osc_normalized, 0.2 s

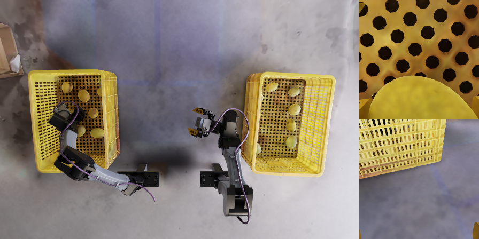R 319 -59 313, 24 90 -35, 96 -26 -1, 75. L 317 577 55, 30 23 -93, 62 -78 1, 65. Camera 489 -1 1500, -14 0 -99, 0 -100 0

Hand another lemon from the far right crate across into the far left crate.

[0.000, 0.000, 0.000, 0.000, 0.000, 0.000, -0.62, -0.006, -0.004, -0.010, -0.009, 0.000, 0.006, -0.26]
